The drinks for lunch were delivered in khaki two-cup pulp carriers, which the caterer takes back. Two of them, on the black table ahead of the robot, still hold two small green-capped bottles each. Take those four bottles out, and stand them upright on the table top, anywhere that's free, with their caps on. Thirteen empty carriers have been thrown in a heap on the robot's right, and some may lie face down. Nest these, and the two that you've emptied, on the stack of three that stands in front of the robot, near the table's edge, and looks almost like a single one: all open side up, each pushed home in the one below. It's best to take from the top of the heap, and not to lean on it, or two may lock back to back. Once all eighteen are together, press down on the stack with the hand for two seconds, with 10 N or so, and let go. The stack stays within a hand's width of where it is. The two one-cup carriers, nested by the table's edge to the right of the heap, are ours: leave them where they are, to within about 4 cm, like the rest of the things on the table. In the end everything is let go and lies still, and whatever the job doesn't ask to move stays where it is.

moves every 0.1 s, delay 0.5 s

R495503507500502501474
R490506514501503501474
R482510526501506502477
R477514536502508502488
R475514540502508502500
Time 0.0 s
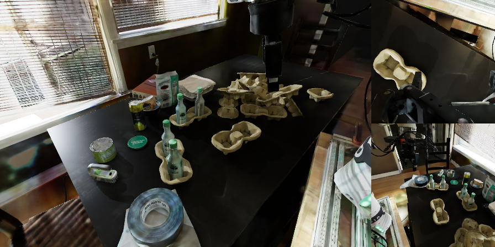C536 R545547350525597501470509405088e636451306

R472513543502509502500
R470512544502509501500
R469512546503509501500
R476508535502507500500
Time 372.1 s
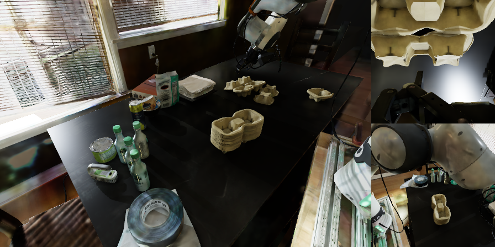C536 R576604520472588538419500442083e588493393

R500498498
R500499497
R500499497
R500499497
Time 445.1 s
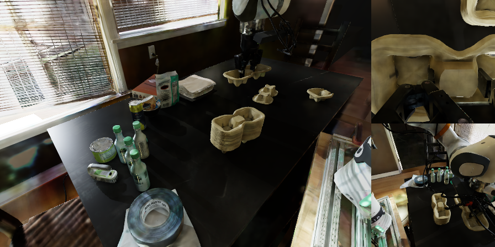C536 R560580441505600496415502447057e593452349

R488507451501501503490
R486509446501502503490
R489508455501501503490
R488511454501501504490
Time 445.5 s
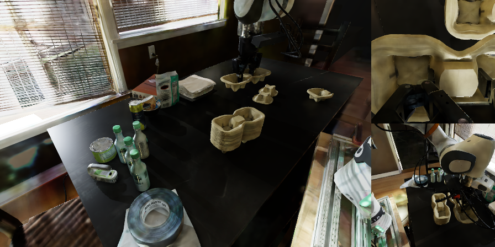C536 R556580432505600496414502448057e596450345

R488514454501501504490
R488517452501502504490
R492515459501501503490
R494518465501501503490
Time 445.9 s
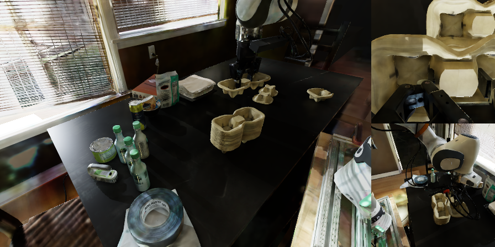C536 R551582420505600496414502449057e600448340

R497519472500501503490
R498520475
R499521478
R499517482
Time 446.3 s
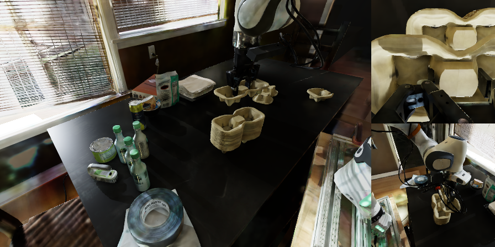C536 R547585410504600497413502450057e601447338

R499518485
R499517487500502503490
R499518488500502503490
R499518487499502503490
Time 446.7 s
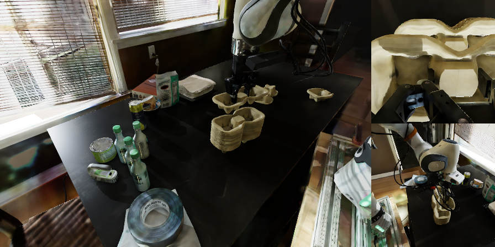C536 R546589405504600497413502450057e601447338

R499518487499502502490
R500518488
R500516489
R501513490
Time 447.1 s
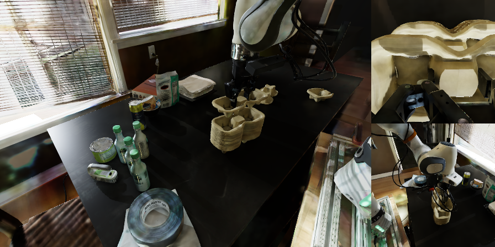C536 R545592404504600498414502450057e599448338

R501510490499501503490
R501508491499501503490
R501507491499500503490
R502506492
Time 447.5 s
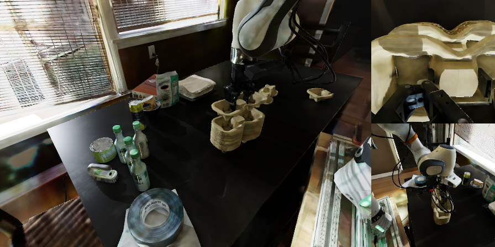C536 R545595403504600498413502450057e597448339

R502504494
R502502497
hold
hold
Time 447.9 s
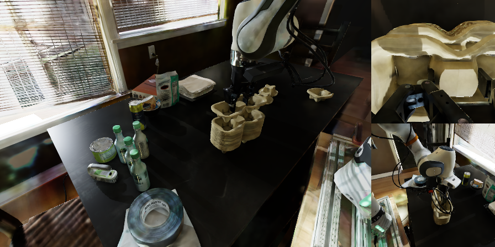C536 R545596402503600497413501451057e596449339

R500498501
hold
hold
hold
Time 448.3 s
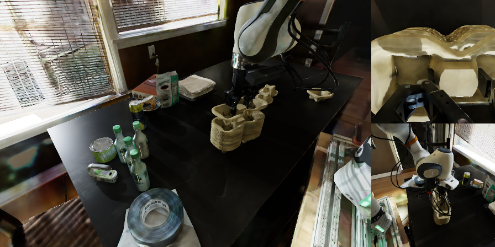C536 R545598400502600497413500451057e595449339

hold
hold
hold
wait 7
R501503500500500500490
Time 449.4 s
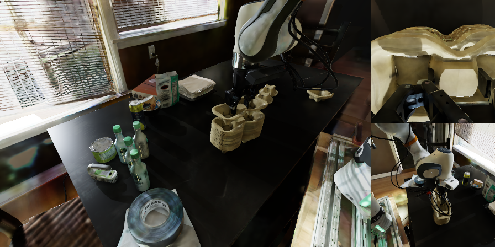C536 R545597400502600497413500451057e596449339

R501506500500501501490
R501509500
R502512500501500502490
R502515501
R503517501
R502518501
R501518501
R501518501
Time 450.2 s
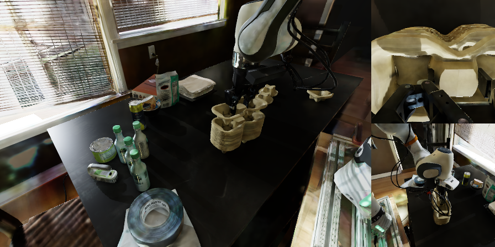C536 R545597400500600497413499451057e596449339

R500518500
R500518501
R500518501
R500518502
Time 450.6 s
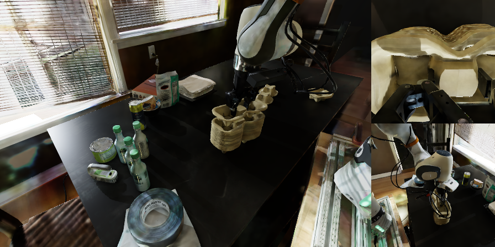C536 R545600400499600497413498451057e594449340

R501518502
R501518503
R501518504
R501518504
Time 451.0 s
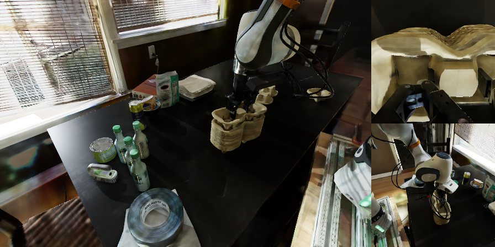C536 R545603400499600497413498451057e591450341

R501518505
R501515505
R500512505
R500510505501500499518
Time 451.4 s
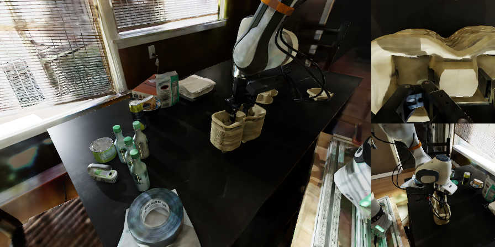C536 R545606399499600497413498451057e588451342

R500509505501500499518
R500508504501500499518
R500508504501500499510
R500507504
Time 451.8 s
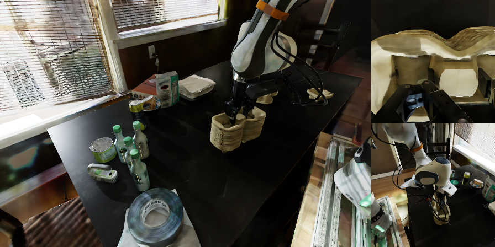C536 R545609399499600497413498451057e586452343

R500506503
R500503502
hold
hold
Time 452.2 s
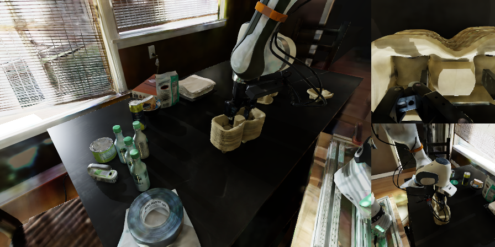C536 R546609400499600498413498451075e584453344

R499498500
R500498499
hold
hold
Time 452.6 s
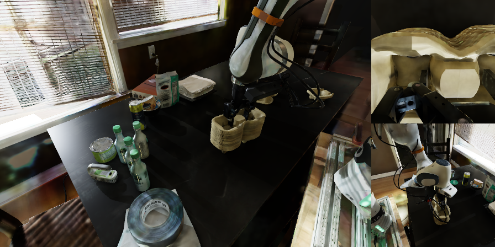C536 R546611400500600498413499451074e583454345

hold
hold
hold
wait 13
R500490501
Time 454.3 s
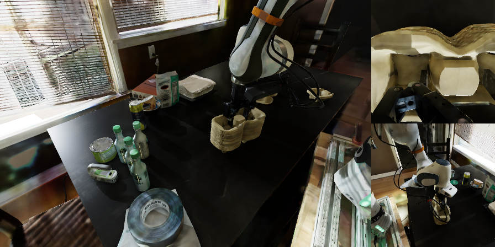C536 R545611400500600498413499451074e583454345

R500479501
R502467503499504499500
R503457504499507498500
R506462509499515497509
R508470513499521495509
R512483520499524494506
R514493527499526492500
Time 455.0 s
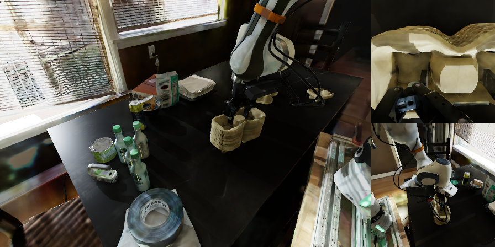C536 R546608401500600498413499452074e587452343

R516501534500526491500
R518505539500527489500
R520509543501527488500
R521511545501527487500
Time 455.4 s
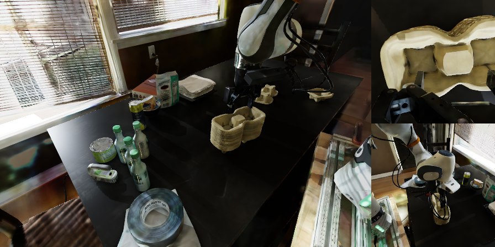C536 R548597404500600496405499468083e595449341

R521512545501527487500
R520512545501527487500
R519512545502527488500
R518512545502528488500
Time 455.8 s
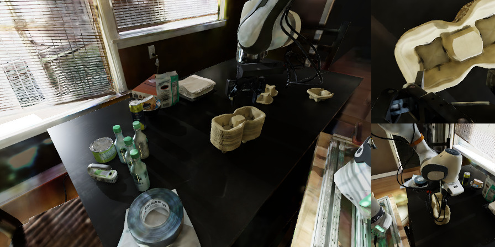C536 R552596410502600495400502492083e595450342

R517512544502528489500
R517512544502528489500
R517512544503528488500
R517513544503528488500
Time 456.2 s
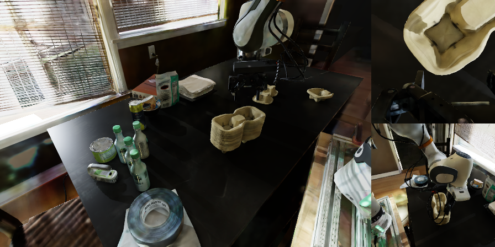C536 R558597420509599494402510520083e589452346

R517513544503527488500
R517513544504527488500
R518512544504527488500
R518512544504527488500
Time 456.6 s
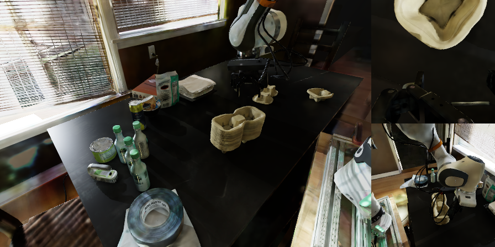C536 R564599432515599492415517549083e582457352

R517512544505527488500
R517512545505527487500
R517513544505527487500
R516513544506527487500e477542529
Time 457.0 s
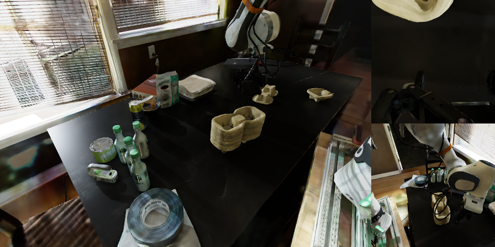C536 R569601442520598491433520571083e575463357

R516513545506527487500e479543530
R517513544506526487500
R516513544507526488500
R516513544507526488500
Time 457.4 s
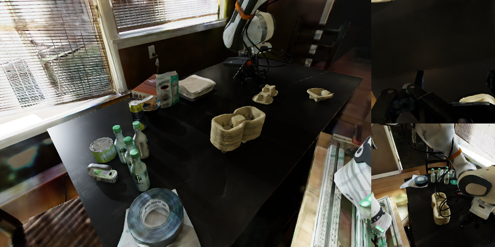C536 R574602451524596489454521586083e571469362

R516513544507526487500
R515514543507526487500
R515514544508525487500
R515515544508525487500
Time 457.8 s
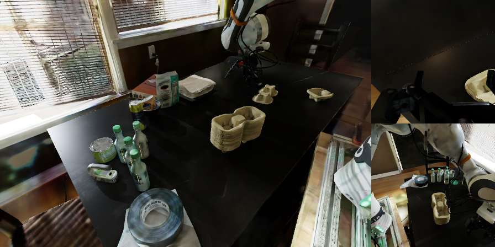C536 R581603463530595488484518597083e567478369

R515515543509525486500
R514515542509524487500
R509514533506517489500
R507514529505514490500
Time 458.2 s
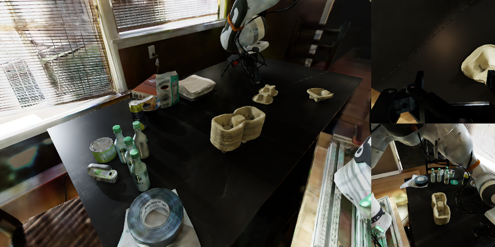C536 R585604472534593486509511599083e565486375

R505513526505513491500
R504512525505513491500
R503511522504511492500
R502511520504509493500
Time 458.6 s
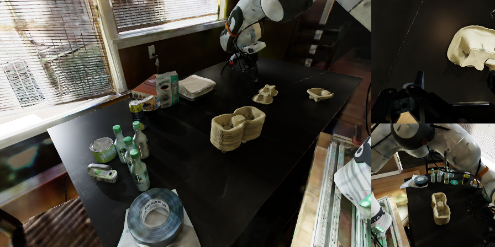C536 R592606483540591485536500593083e565497382

R501512517503507494500
R501512515503507494500
R500511514503507494500
R500511513502506494500
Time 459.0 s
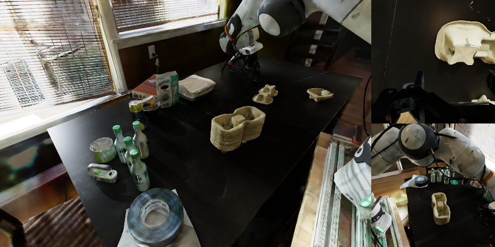C536 R594607489543589484548493587083e567504387

R499511512502505495500
R498511509501503496500
R497511506500502496500
R496510504500501497500
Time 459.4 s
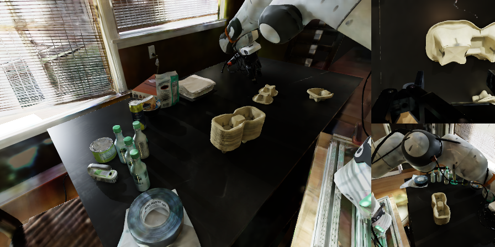C536 R596608492544588484554488583083e569509390

R495510503500500497500
R495510503500500497500
R496509503
R497506504
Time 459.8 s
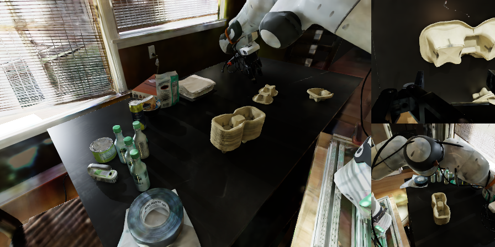C536 R597608495545588483557486581083e570512391

R498502503
R499498503
R500496501
R500496500
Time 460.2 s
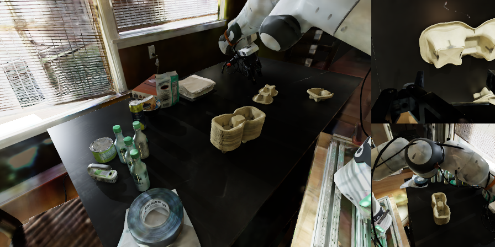C536 R596610494547587483558485580083e570514392

R500498499
R499499498
R499499498
R499499498
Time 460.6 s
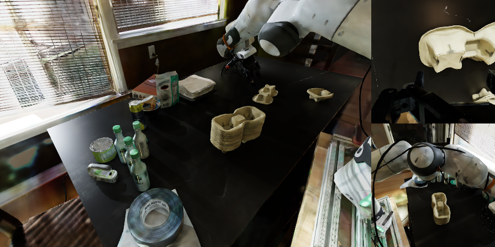C536 R596611495548586483557484581083e570517392

R499499498
R499499498
R499499498
R499499498
R499499498
R499500498
R499501498
R500501498
R500501498
hold
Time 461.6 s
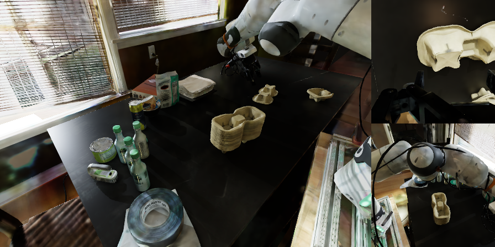C536 R596610496548586484557483580083e571516392

hold
hold
hold
hold
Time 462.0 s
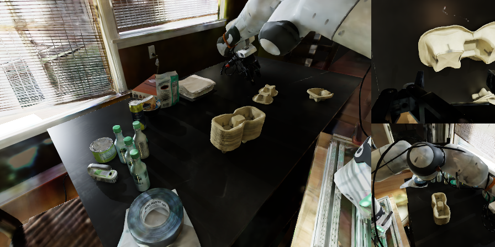C536 R596610495548586483557484580083e571516392

R505508500
R509516499
R516528498501499498500
R521538499502499498500
R518533502502498497500
R519534503502498497500
R519534504502498498500
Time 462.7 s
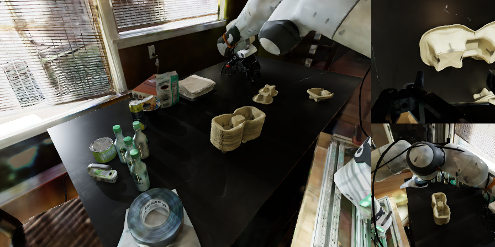C536 R596611494547586482558485580083e571516392

R518532504502498499500
R518530504
R516526504
R514524505
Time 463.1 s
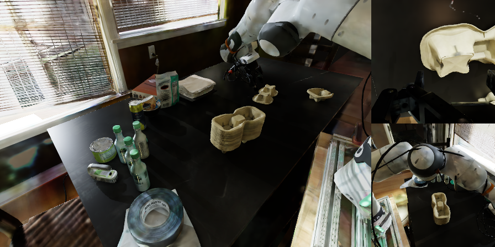C536 R601620492548586482558485580083e570518392

R509518506
R506513507
R504509508
R503507508
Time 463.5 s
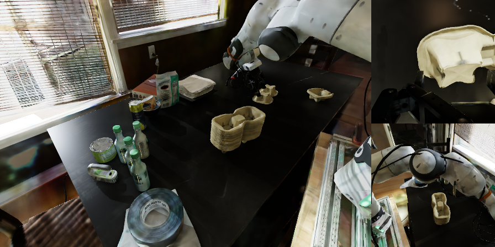C536 R605627491548586482557485581083e571521393

R503506507502499499460
R503504506501499499460
R503502505501500499460
R502500504501500499460
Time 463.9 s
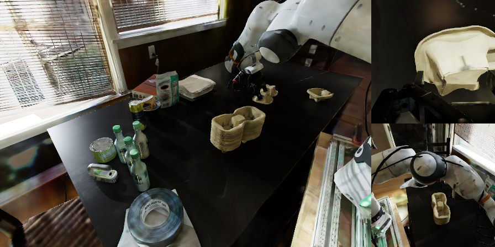C536 R607630490548586482557485581083e571522393

R501500503501500499460
R500500502500500499460
R500492501500500499460
R500485500
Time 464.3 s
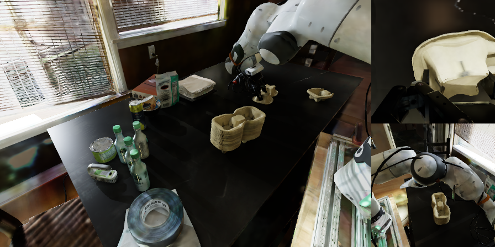C536 R607632491548586484557484581066e572523393

R500474498
R499465495
R496458491
R495453487498501501490
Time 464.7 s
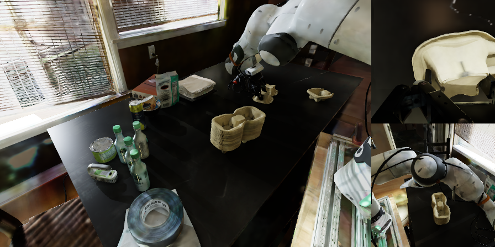C536 R608632492549586484556483581063e572524394

R496453482497502501490
R497454479496502501490
R498467478496502501490
R499478479496502501490
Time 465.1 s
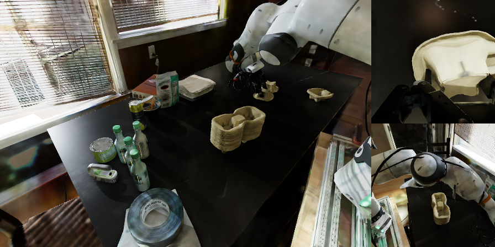C536 R609626496550585487555480581063e571522393

R500488479496502500490
R501492480496501500490
R500493481496501500490
R500492482496501500490
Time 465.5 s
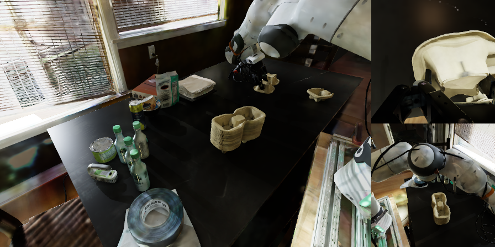C536 R608616497550586488555479581063e570517392

R500492484496501500490
R501494487497501500490
R501497491
R501501495
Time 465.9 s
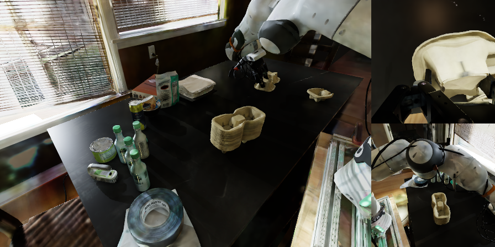C536 R608614495549586487556480581063e569514391

R501502498
R501503501
R501502503
R501501504
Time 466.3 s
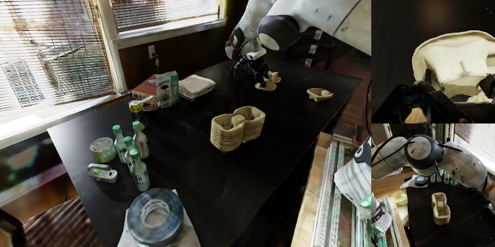C536 R607611492549586485556482581063e568512390

R501501504
R501501504
R501501504
R501501504
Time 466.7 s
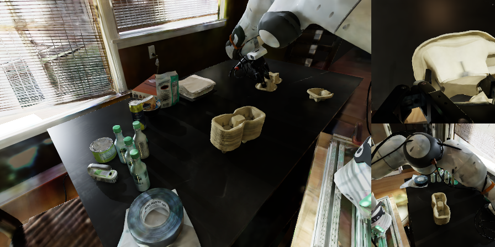C536 R607612490549586483557483581063e568510390

R501501504
R501501504
R500501504
R500501504
R500501503
R500502502
R500502502
R500502501
R500502501
hold
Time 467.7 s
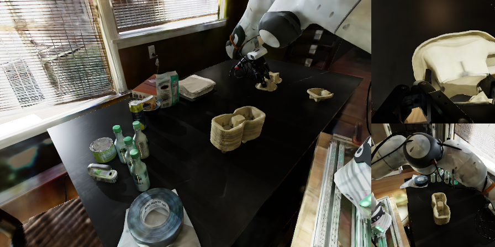C536 R608611491549586484557483581063e569511390

hold
hold
hold
hold
R497494497497498503490
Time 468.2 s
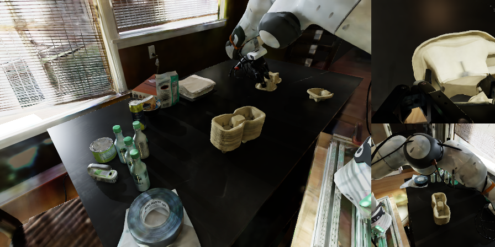C536 R608612491549586484556483581063e569511390

R494490494494495507490
R489484490490492512490
R485478484486490517490
R480474480484489521490
R477473478483488523490
R475474477484487524490
R473477476485487525490
